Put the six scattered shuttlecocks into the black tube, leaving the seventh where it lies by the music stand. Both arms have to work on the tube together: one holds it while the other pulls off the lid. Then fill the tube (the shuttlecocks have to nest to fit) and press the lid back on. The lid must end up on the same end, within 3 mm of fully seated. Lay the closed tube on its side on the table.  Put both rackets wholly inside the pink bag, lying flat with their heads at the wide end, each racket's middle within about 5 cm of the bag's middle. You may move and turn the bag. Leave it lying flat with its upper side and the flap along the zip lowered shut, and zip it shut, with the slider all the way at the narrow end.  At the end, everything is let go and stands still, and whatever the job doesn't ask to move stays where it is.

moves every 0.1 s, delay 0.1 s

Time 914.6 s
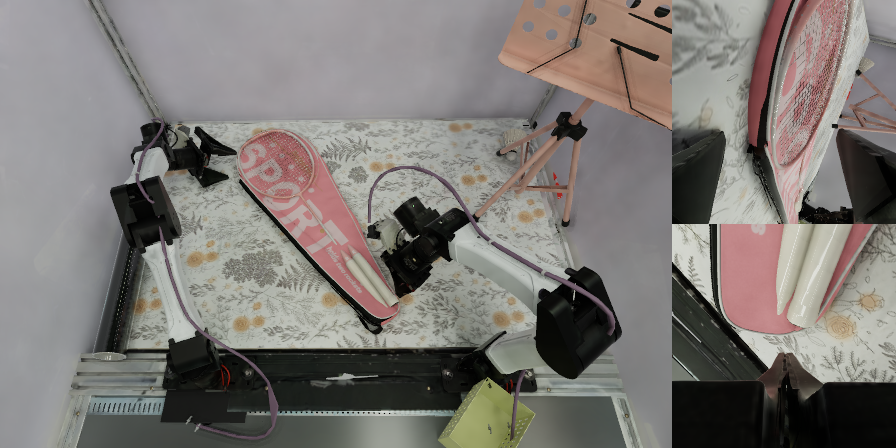C559 R525723338459591496561531573000 L417732441568550553541414529085

R518515487496495496500 L500509496496499500500
R518515486496496496500 L500509496496499500500
R518514485496496496500 L500509497496499500500
R516514486496496496500 L500509497496499500500
R513514487495497496500 L500509497496499501500
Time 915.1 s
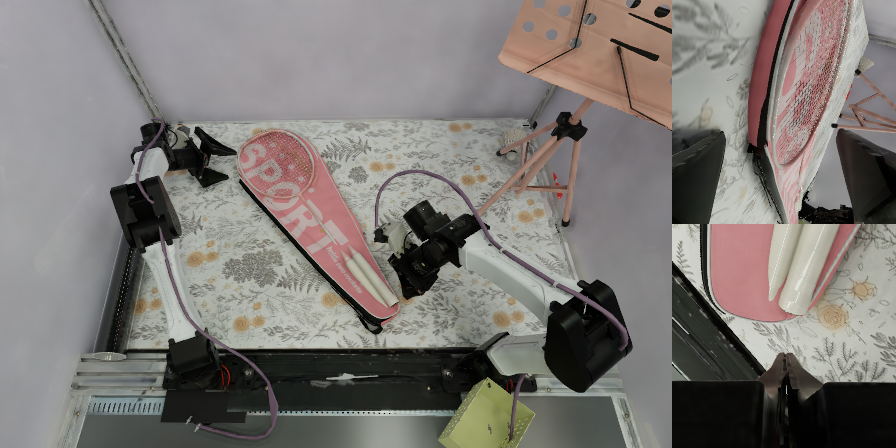C559 R529723337458591499559528576000 L417732441568550553541413529085

R511515488493497495500 L499509497496499501500
R510515489493498495500 L499509497496499501500
R510514490493498495500 L500509497496499500500
R510514489492499495500 L500509497496499500500
R509513490492499495500 L500509497496499501500
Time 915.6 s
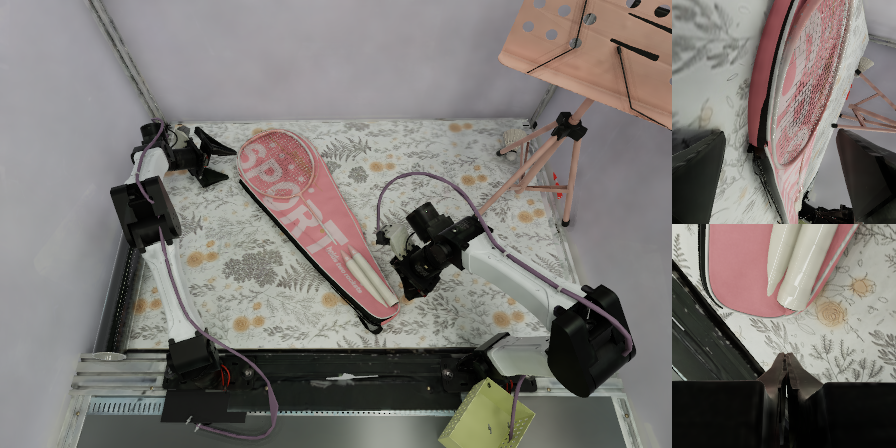C559 R530724337458591499557527577000 L417732441568550553541413529085

R507511490493499496500 L500509497496499501500
R504506493495499498500 L499509497496499500500
R502502496 L500509497496499500500
L500509497496499501500
L500509497496499501500
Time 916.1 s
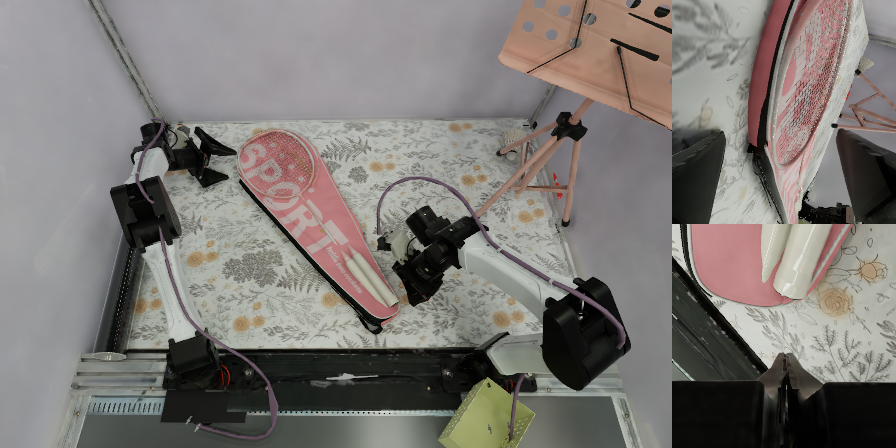C559 R532727334462592493558529576000 L417732441568550553541413529085

R498499499 L500509497496499500500
R498499500 L500509497496499500500
R498499500 L500509497496499501500
R498499500 L500509497496499501500
L500509497496499501500
L500509497496499500500
L500509497496499500500
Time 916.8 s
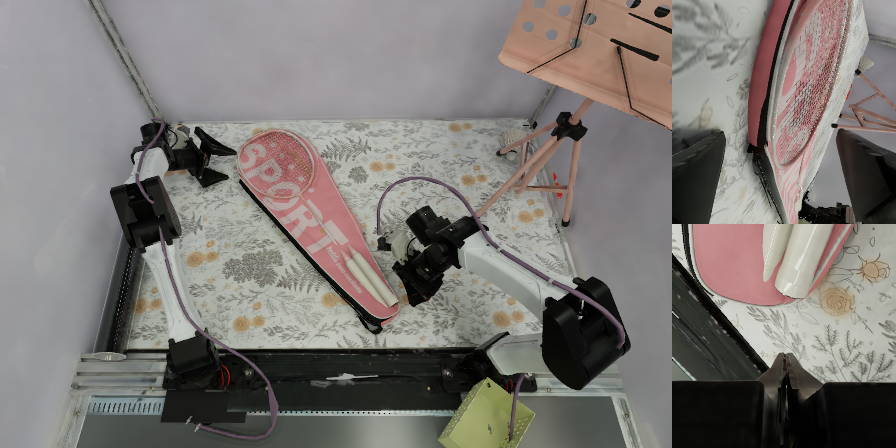C559 R532727334461592493558530576000 L417732441568550553541413529085

L500509497496499501500
L500497497496499501500
L500486497496499501500
L500475497496499501500
L499464499
L499464502
L499464507505500500500
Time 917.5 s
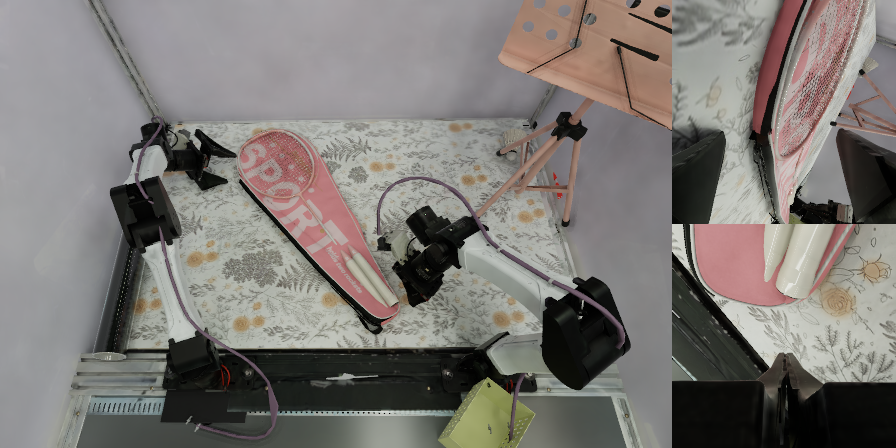C559 R532727334461592492558531576000 L417732438567556548542417538086

L500464510509500499500
L500463513511500499500
L500463514512501499500
L500463514512501499500
L500464514511501499500
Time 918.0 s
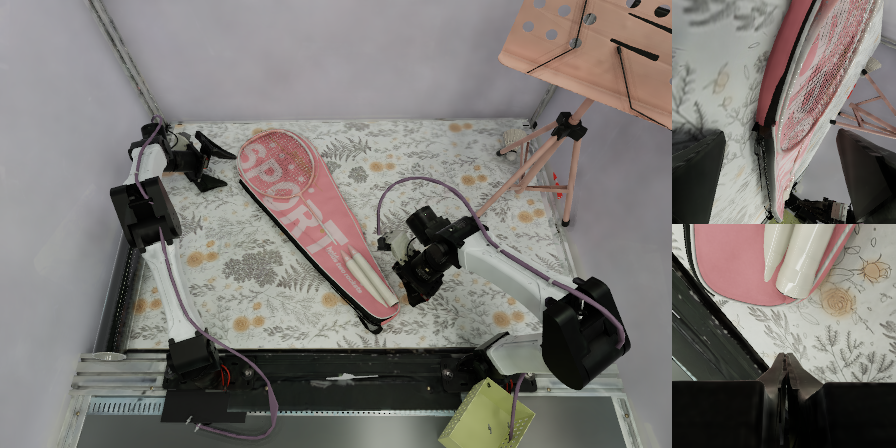C559 R532727334461592492558531576000 L417732437567558547542419541086

L500467512510501499500
L501473508508500499500
L502481504505500498500
L502485502503500499500
L501490500
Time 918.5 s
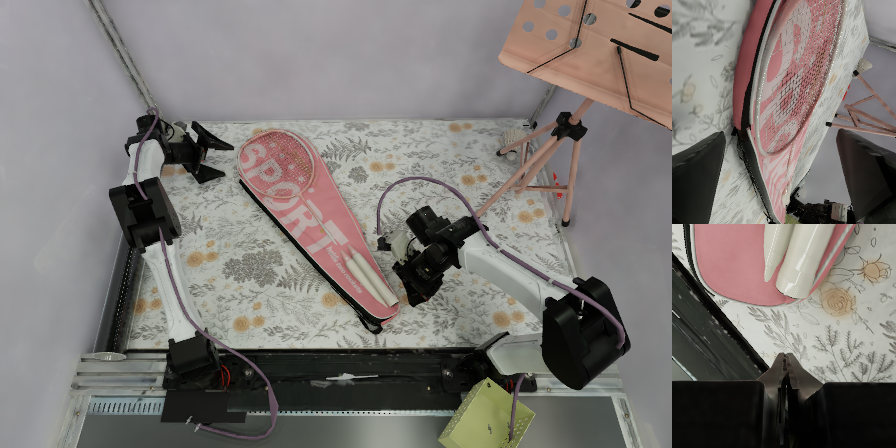C559 R532727334461592492558531576000 L416726440567554551542416535086

L501495499
hold
L500502499
L500502499
L500502499
L500502499
L500502499
L500502499
L500502499
L500502499
L500502499
R485499504
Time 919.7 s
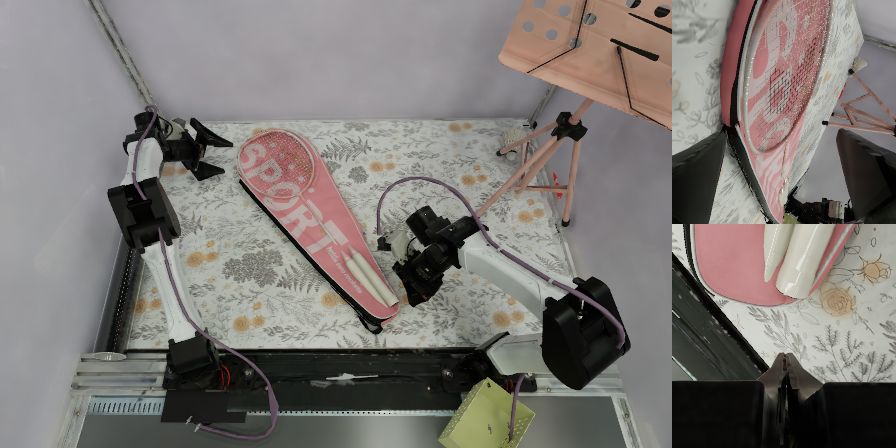C559 R532727334461592492558531576000 L416723441567553552541415533086

R470499507
R472499507
R466499509
R466498511502503499500
R472498510502503499500
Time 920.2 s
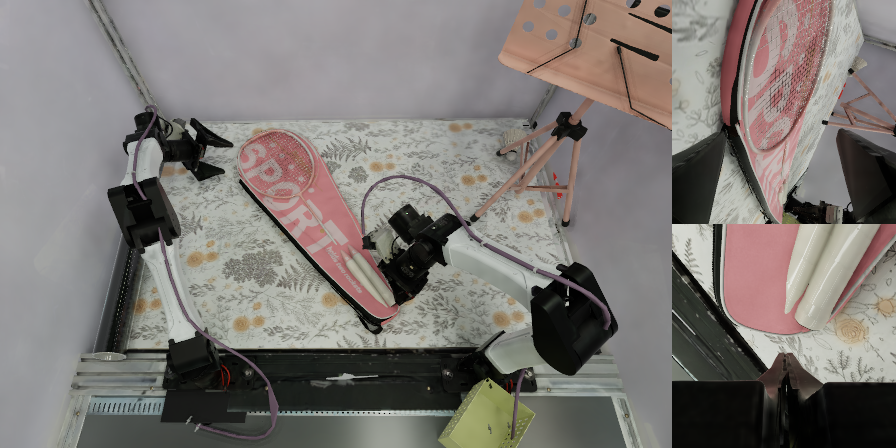C559 R522727336461591491557532576000 L417723440567553552541415534086

R467499510502502499500
R467499510502503499500
R473499510502503498500
R474504509502503499500
R478508508502503498500
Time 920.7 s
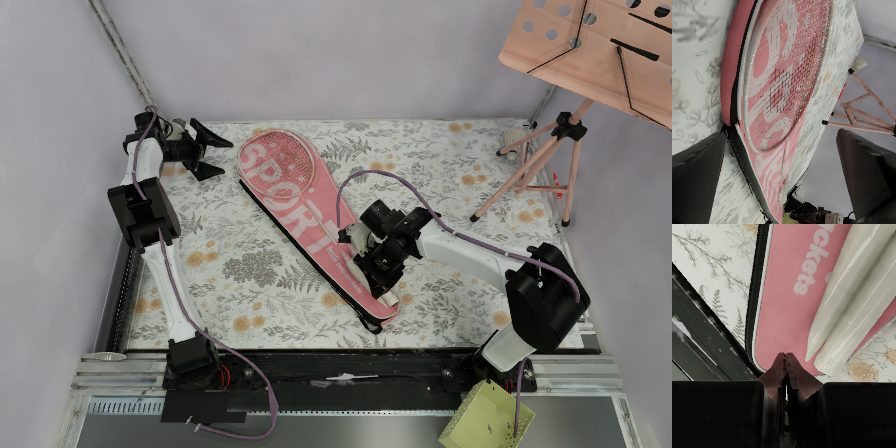C559 R511726338460591491556532577000 L417723440567553552541415534086

R484507507502503498500
R488511506502502499500
R494513504503502499500
R498511504503502499500
R500516502
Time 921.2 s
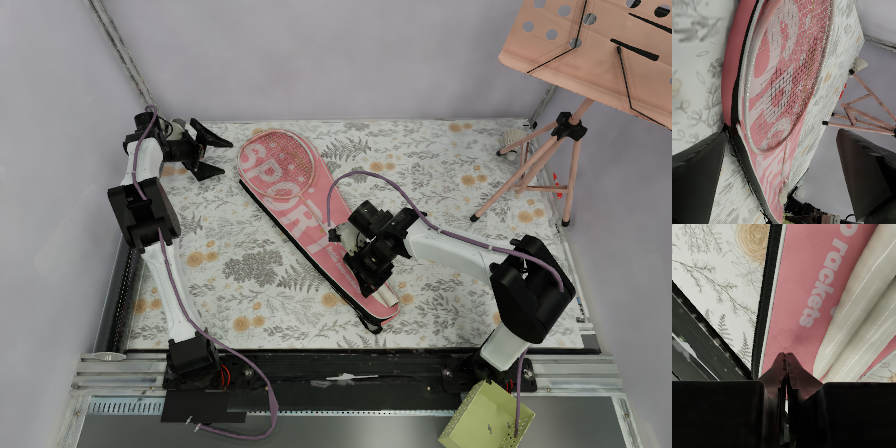C559 R505729341459591493557531576000 L416724440567553552541415534086

R503519499
R504521497500501497500
R505518496500500497500
R504516497
R504516497
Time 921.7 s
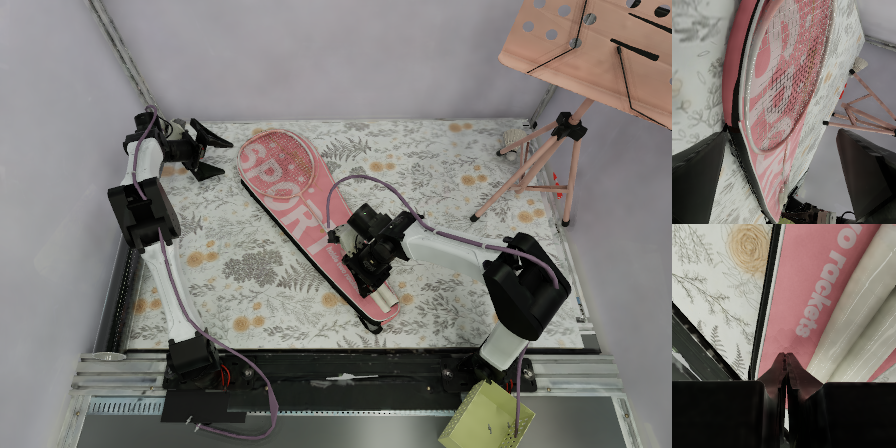C559 R505732341459591493557531576000 L416724440567553552541415534086

R504517497
R505519496500500497500
R505516496500500497500
R505514496500500497500
R505514496500500497500
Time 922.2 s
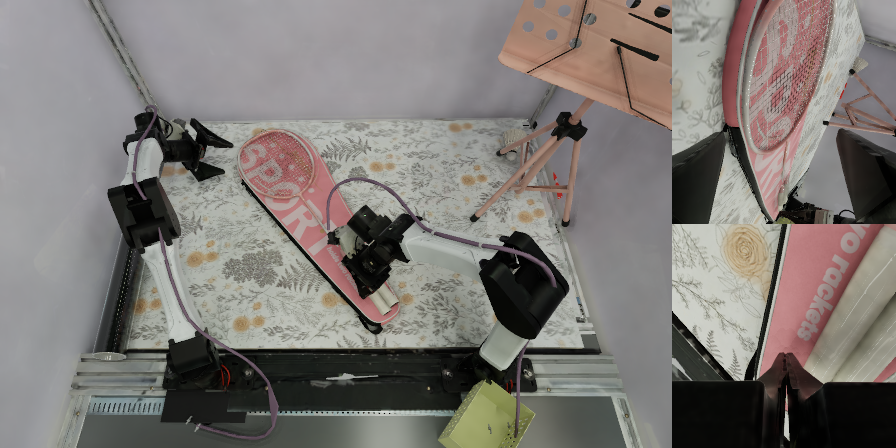C559 R505734341459591493557531576000 L416724440567553552541415534086

R505514496500500497500
R505514496500500497500
R505513496500500497500
R505513496500500497500
R506513496500500496500
R506513496500500496500
R506513496500500496500
R506513496500500496500
R506513496500500496500
R506513496500500496500
R506513496500500496500
R506513496500500496500
R506513496500500496500
R506498496500500496500
R506484496500500496500
R519477494500500496500
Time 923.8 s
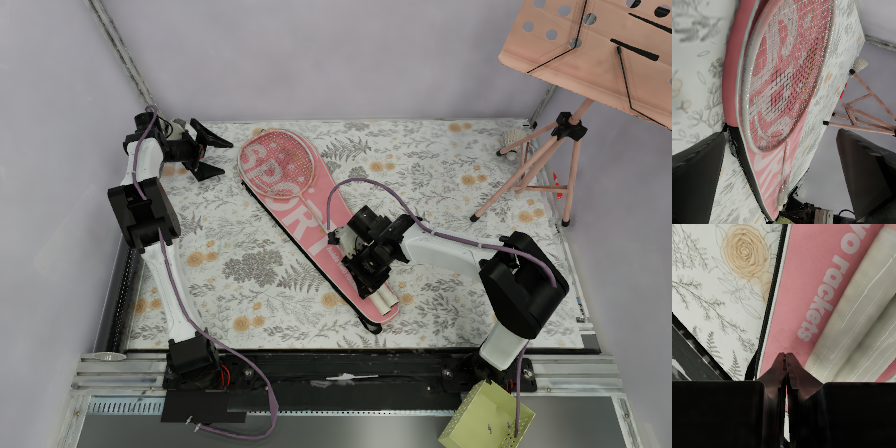C559 R505734341459591493557532576000 L416724440567553552541415534086

R532472492500500497500
R530474494
R538481493
R545493488
R553502483498497497500
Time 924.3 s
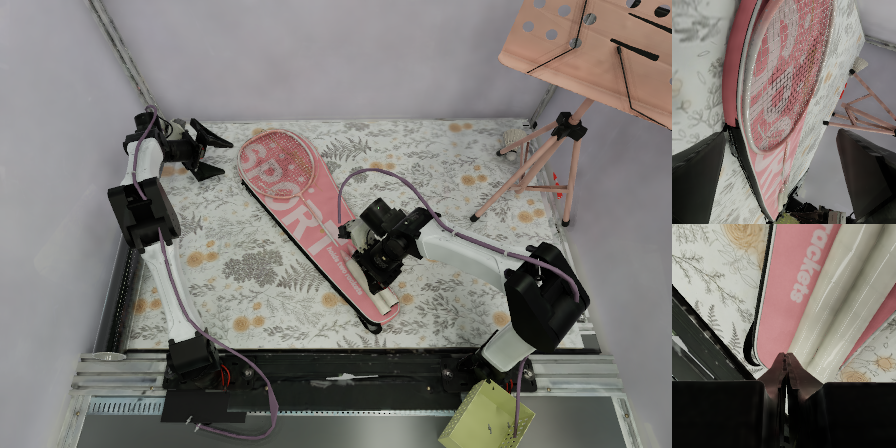C559 R512727341459591495559530575000 L416724440567553552541415534086

R541500486498497498500
R537499487499496500500 L506503500
R538501486499495500500 L511506500
R544503484499496500500 L515507501
R534511485499496500500 L517502505
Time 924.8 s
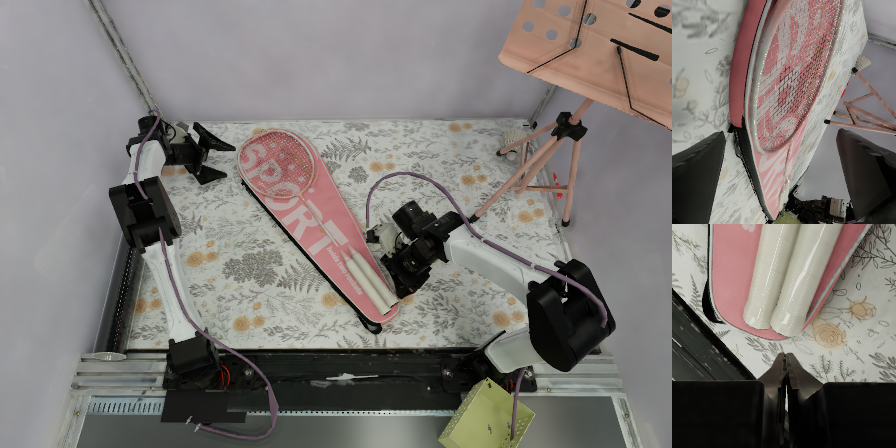C559 R528729339462592495560529574000 L418728439568554549541416536086

R520518487499495501500 L516496508504498501500
R509518488498495501500 L509491509505497501500
R502518494499496502500 L506490509505497501500
R499517498500498502500 L503491510505497501500
R499519499 L502493509504497501500
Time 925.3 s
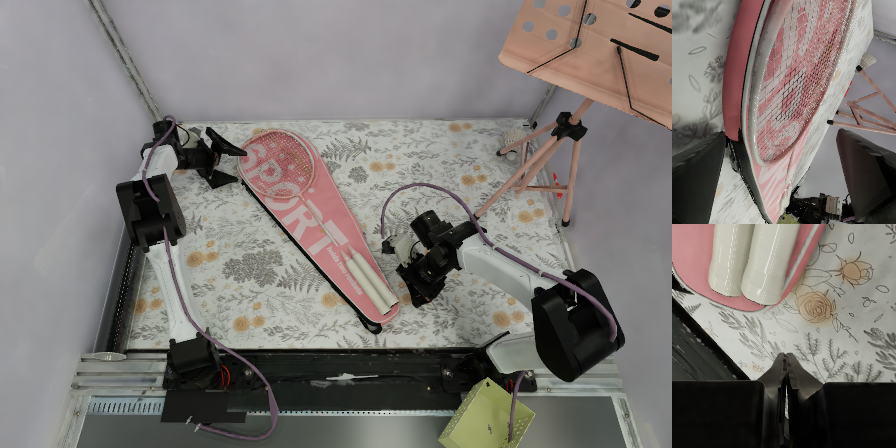C559 R535735336462592494559529576000 L425731439568554549541416535086

R500516497 L503494508503498501500
R496511499 L503494506503498501500
R494507500 L503494505503498500500
R493505499 L503495504
R492503498 L502494504
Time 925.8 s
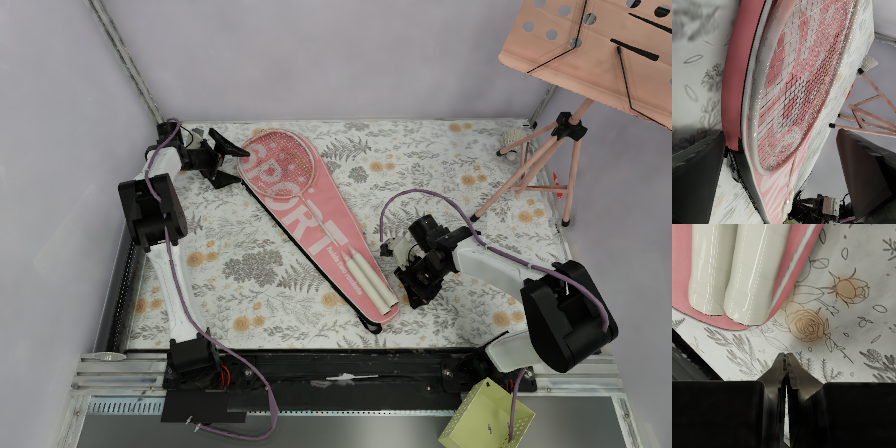C559 R535740337462592494559529576000 L426732439568554550541416534086

R491501497 L503496503
R490500497 L504497503
R492499498 L504497503
R494497499 L504497503
R496496500 L503497503
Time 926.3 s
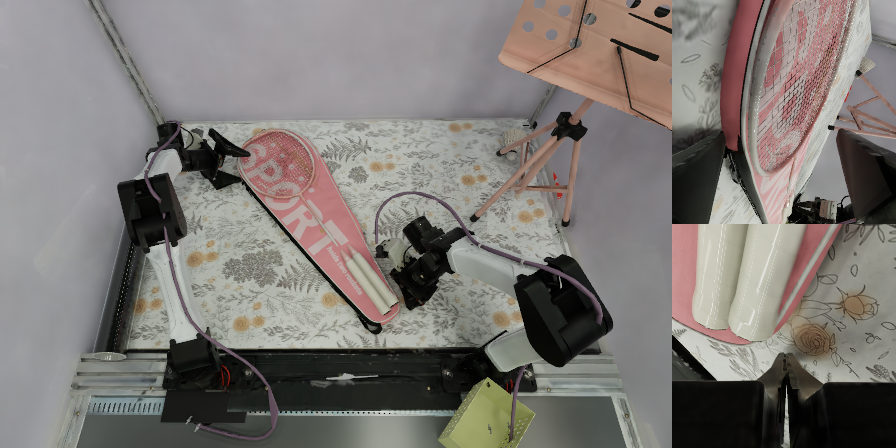C559 R532741337462592493558529576000 L427732440567553552541415533086

R496496500 L503497502
R496496500 L502497502
R496496500 L502497502
R497496501 L502497502
R497496501 L501497502
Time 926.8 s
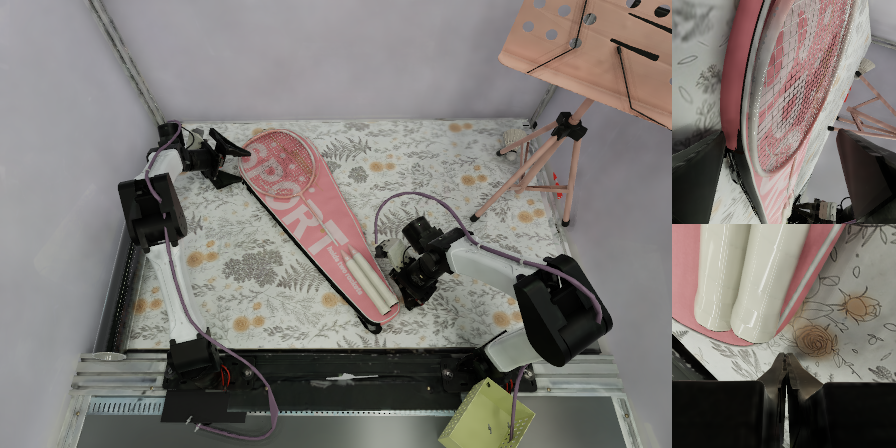C559 R532741337462592493558529576000 L427732440567553552541415534086

R498497500 L501497501
R500499498 L499497501
R501500498 L499497501
R501500498 L499497501
R501500498 L499497501
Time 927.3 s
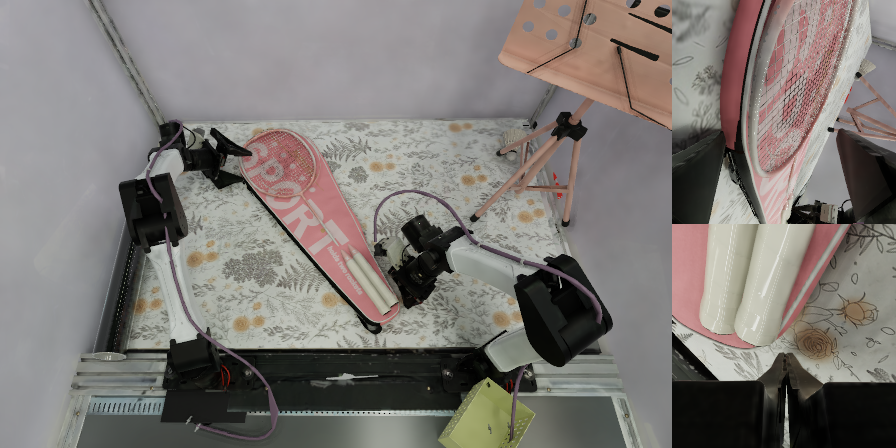C559 R531740337461592494558530576000 L428732440567553552541415534086

L499498501
L499497501
L499498501
L499498501
L499498501
L501498498
L503498496
L505499493
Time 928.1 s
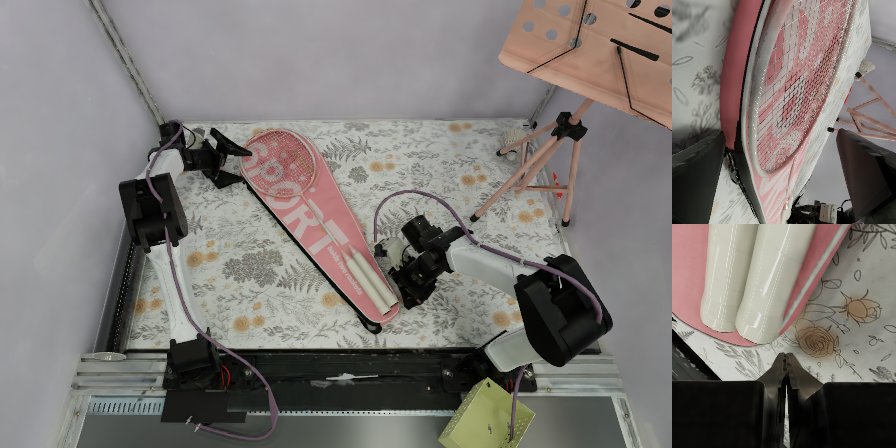C559 R531740337461592493558530576000 L428731440567553552541415534086

L506502492
L507504491
L508506491
L508507490
L508505491
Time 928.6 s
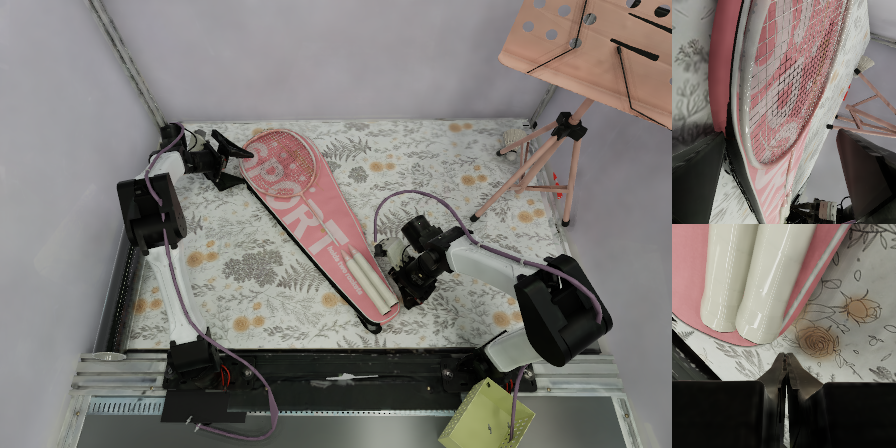C559 R531740337461592493558530576000 L430731437567553552541415533086

L508505491
L507505492
L507505492
L507506492
L508506491
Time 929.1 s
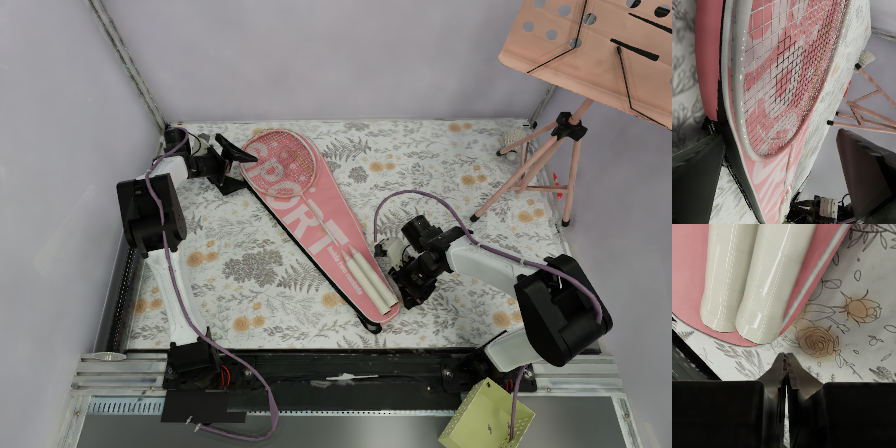C559 R531740337461592493558530576000 L433730433567552552540415533086

L508506491
L508507491
L508507491
L507507491
L506507492
